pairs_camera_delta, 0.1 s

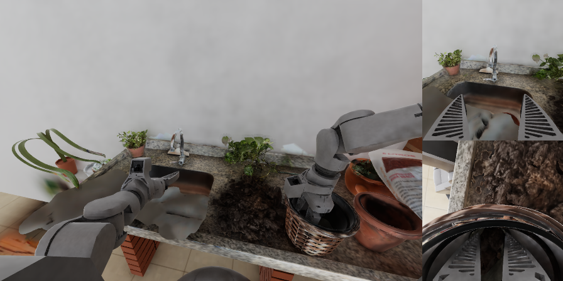R 321 290 602, 0 86 51, 1 -51 86, 49. L -193 130 660, 2 -7 100, 100 0 -2, 118. Base. Camera 608, 1 -89 -46

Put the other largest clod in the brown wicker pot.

R: position x=+0 y=+3 z=+1 rotation rx=-0.1 ry=+0.0 rz=+0.0 grip=+15 | L: position x=+0 y=+0 z=+0 rotation rx=+0.0 ry=+0.1 rz=+0.0 grip=-1 | base forward=+0 left=+0 turn_left=+0.0
